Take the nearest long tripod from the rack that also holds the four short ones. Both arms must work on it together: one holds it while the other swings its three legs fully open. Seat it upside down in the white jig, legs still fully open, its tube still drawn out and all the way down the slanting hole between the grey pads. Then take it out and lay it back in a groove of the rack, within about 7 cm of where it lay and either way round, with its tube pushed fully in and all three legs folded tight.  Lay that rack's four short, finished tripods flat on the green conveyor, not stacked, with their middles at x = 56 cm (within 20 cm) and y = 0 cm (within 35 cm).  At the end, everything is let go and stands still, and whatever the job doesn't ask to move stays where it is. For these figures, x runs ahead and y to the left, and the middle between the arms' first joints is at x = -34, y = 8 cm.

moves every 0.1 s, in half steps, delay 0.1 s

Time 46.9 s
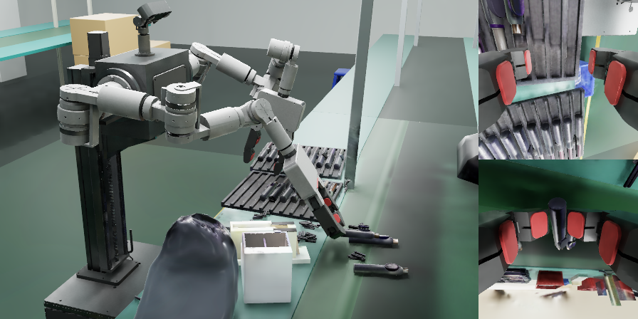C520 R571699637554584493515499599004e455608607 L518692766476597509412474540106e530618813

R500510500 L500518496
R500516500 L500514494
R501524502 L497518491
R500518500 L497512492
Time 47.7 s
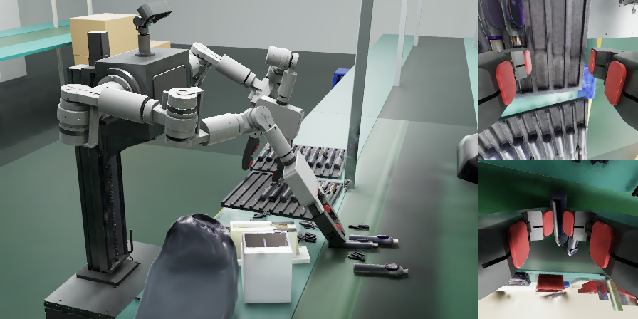C520 R571704636554584492515499599021e455611607 L517698761476597509412474540106e529622810

L492500479
R501498502500500500530 L492500479
R501496502500500500528 L491500476e493508469
R499496503 L490500472e491508465
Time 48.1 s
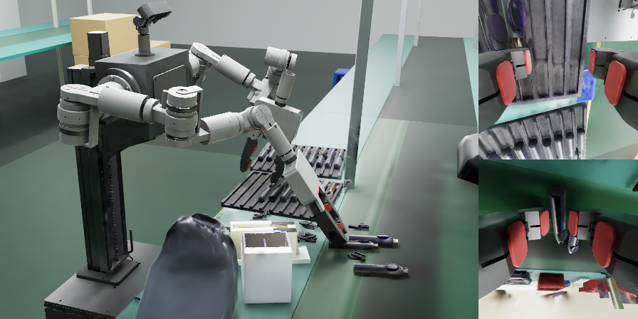C520 R572703636554583492516499599041e455611607 L515698757476597509412474540106e528621806

R498496501 L490500472
R499496498 L492500479
R498494501500502500526 L492500479
R496492501500500500509 L491500476
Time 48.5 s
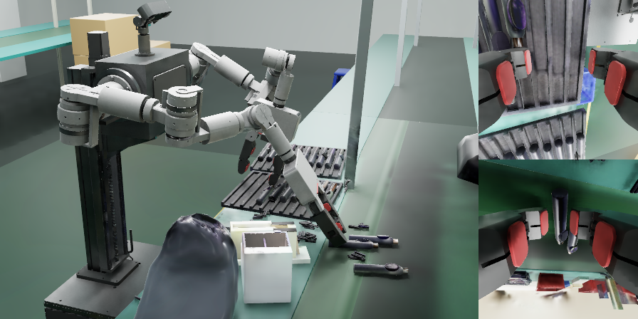C520 R571703636554584492516499599051e455610607 L513698751476597509412474540106e527622800

R497490499 L490500472
R498488501500500500508 L490500472
R498492501 L492500479e490506472
R496490501500500500526 L492500479e490508472
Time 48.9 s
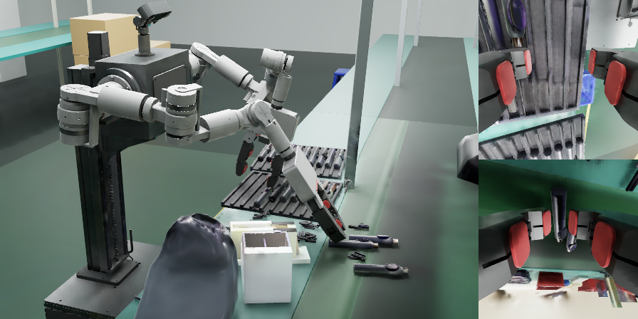C520 R571701637554584492515499599041e455609607 L511698747476597509412474540106e526622796

R494488502500500500513 L491502476
R494486500500500500505 L490500472
R494486500 L490500472
R494488500 L494500479
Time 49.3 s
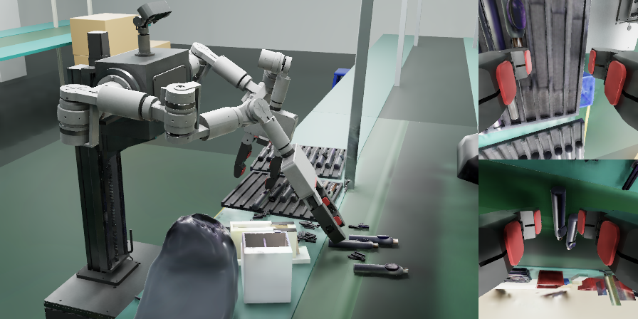C520 R570698637554584492516499599065e455608606 L509698741476597509412474540106e524622791

R494490502500500500540 L493500481
R494492502500500500533 L493500481
R494490500500500500516 L493500481
R494490500 L494500483
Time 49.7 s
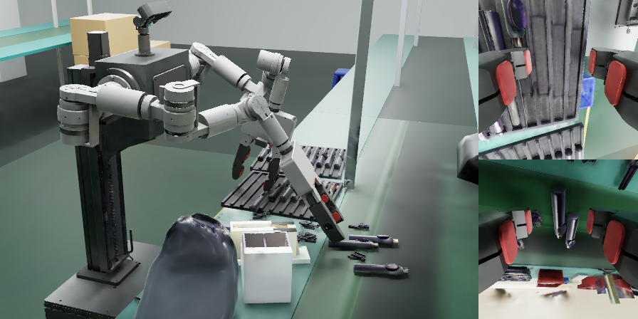C520 R569696637554584492515499599106e455607605 L507698737476597509412474540106e523621787

R496492500 L494500485
R496494501 L497500486
R496494501 L495500487
R496494501 L496500489
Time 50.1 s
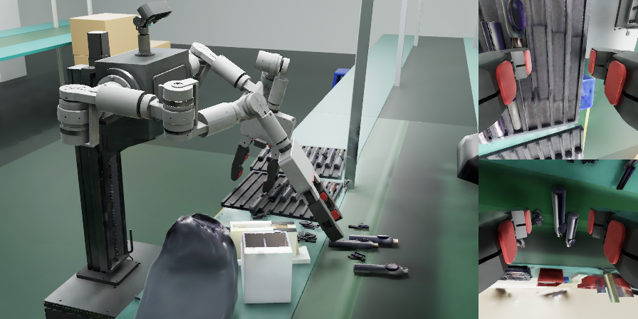C520 R568695637554584492516499599106e454606604 L506698734476597509412474540106e522621785

R496496500 L497500491
R492488501 L501490497
R488478502 L503480503
R486474503 L502478506
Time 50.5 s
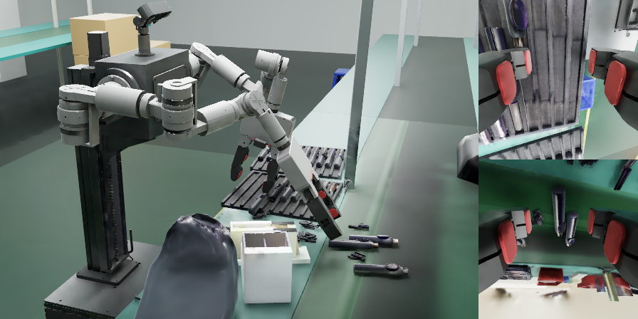C520 R566693638554584492516499599106e454605604 L506697733476597509412475540106e522620784

R492484501 L501488504
R497496499
hold
hold
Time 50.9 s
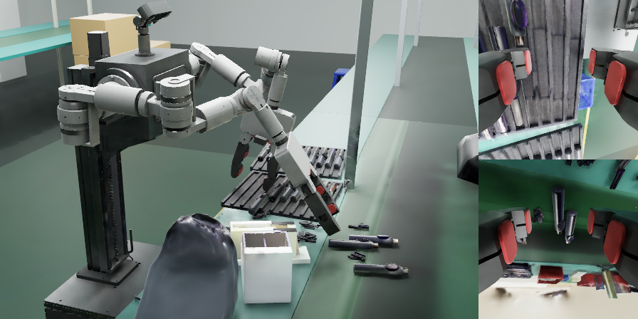C520 R565690638554583492516499599106e454603603 L507695734476597509412475540106e522618784

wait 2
R501498508500496500500e500498500
R498494530497482499500e498490494
R494488560495464498500e494482485
R483488587492450496500e491474482
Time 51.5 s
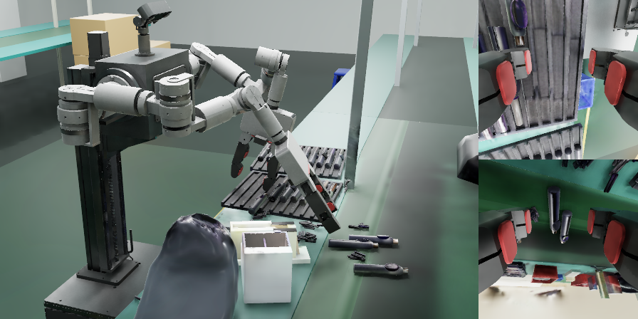C520 R565689642555583496506500600106e453602601 L507695734476597509412475540106e522618784

R467490606490440497500e487468477
R445494618488430496500e484462474
R423500620488426496500e480460469
R399508614489426498500e477458468
